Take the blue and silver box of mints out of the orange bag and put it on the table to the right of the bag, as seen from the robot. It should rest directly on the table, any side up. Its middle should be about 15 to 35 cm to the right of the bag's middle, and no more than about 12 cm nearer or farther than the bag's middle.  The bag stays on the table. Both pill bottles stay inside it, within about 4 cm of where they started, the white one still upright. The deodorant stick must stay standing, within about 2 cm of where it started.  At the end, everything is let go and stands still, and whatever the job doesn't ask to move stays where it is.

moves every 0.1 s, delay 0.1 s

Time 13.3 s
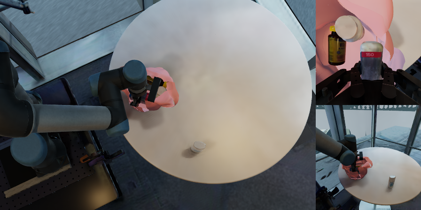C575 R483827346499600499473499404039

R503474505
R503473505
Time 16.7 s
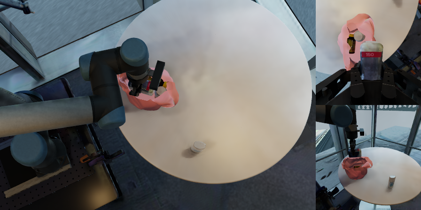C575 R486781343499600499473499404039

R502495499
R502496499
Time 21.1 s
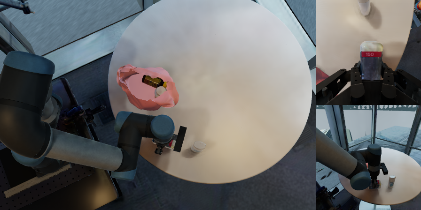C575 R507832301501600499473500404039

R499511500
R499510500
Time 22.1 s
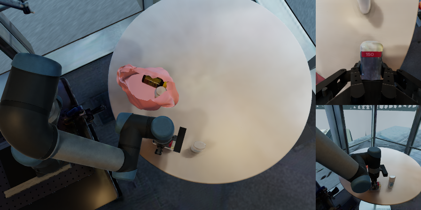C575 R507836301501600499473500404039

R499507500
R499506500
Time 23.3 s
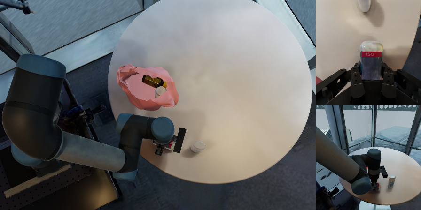C575 R507839301501600499473500404039

hold
hold
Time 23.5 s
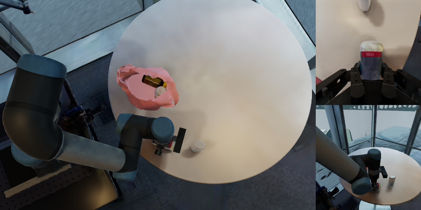C575 R506839301500600499473499404039

hold
R500499500500500500527
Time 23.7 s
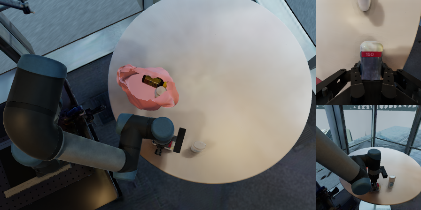C575 R506839301500600499473499404039

R500499499500500500527
R500499500500500500527
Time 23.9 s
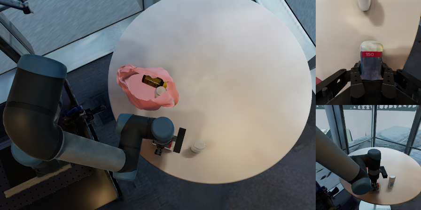C575 R506839301500600499473499404039

R500498500500500500527
R500492500500500500527
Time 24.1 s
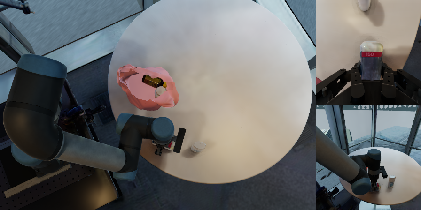C575 R506839301500600499473499404053

R500486499500500500513
R501481499
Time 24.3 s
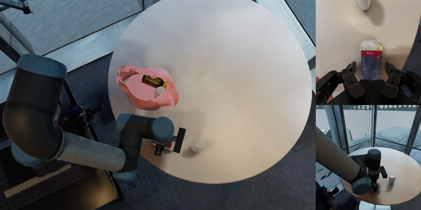C575 R506839301500600499473499404066

R502477499
R502475499
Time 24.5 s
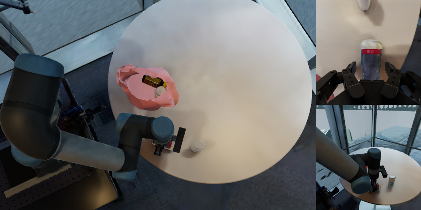C575 R506837301499600500473499404066

R502473499
R502477499
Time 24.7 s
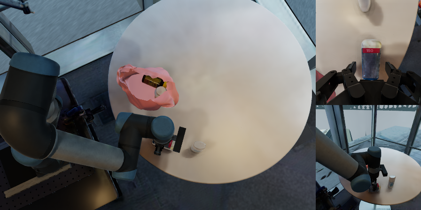C575 R506835301499600500473499404066

R503477499
R503477499
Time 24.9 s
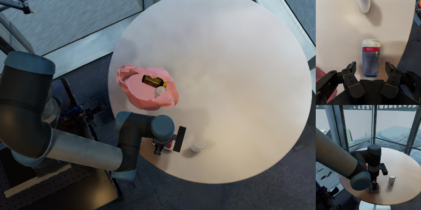C575 R506832301499600500473499404066

R503475499
R503474499
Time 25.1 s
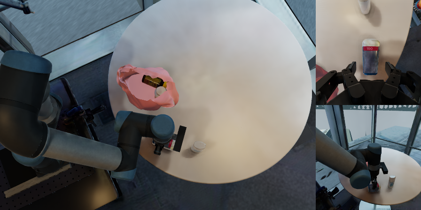C575 R506829301499600500473499404066

R503473499
R502473499
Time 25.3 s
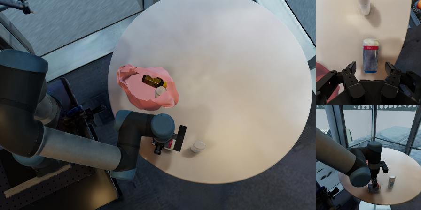C575 R506827301499600500473499404066

R502477499
R502483499
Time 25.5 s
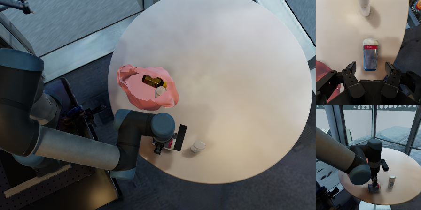C575 R506824301499600500473499404066

R503489499
R503493499
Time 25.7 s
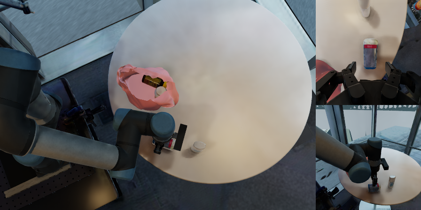C575 R506822301499600500473499404066

R503495499
R502496499
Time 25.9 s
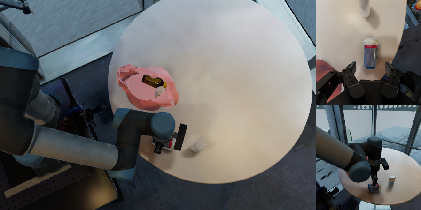C575 R506821301499600500473499404066

R502498499
hold
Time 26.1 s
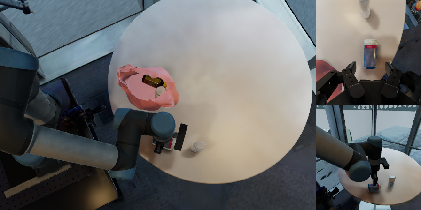C575 R506820301500600499473499404066

hold
hold
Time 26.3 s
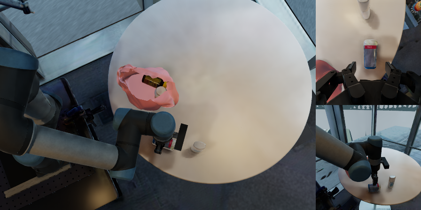C575 R506820301500600499473499404066

hold
hold
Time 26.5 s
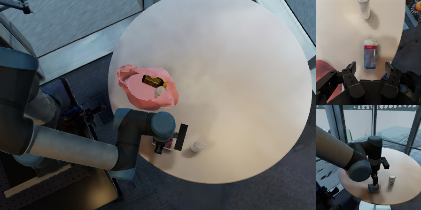C575 R506820300500600499473499404066

hold
hold
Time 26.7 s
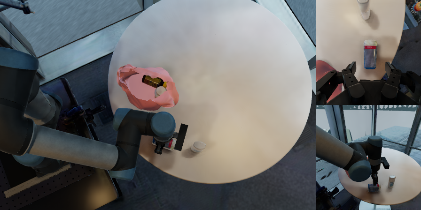C575 R507820300500600499473499404066

hold
hold
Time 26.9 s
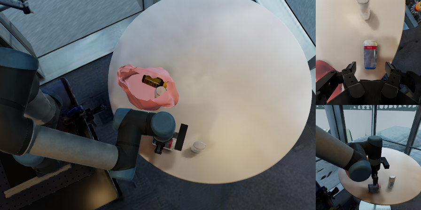C575 R507820300500600499473499404066

hold
hold
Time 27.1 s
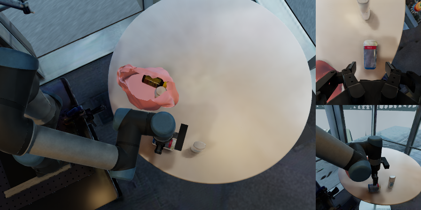C575 R507820300500600499473499404066

hold
hold
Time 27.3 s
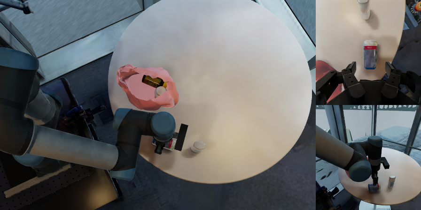C575 R507820300500600499473499404066

done
